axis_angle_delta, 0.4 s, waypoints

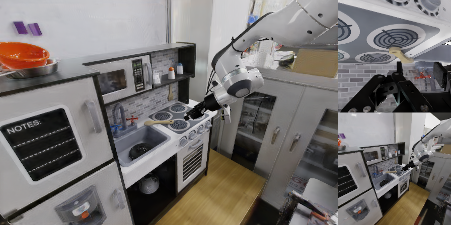R 677 -64 333, 67 45 -59, -50 86 9, 50. Camera 221 451 732, 66 -58 -48, -67 -74 -4

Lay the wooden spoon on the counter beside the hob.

position: 8.9 2.3 -0.5; rotation: -0.46 -0.13 0.88 11.5; gripper: 5.0
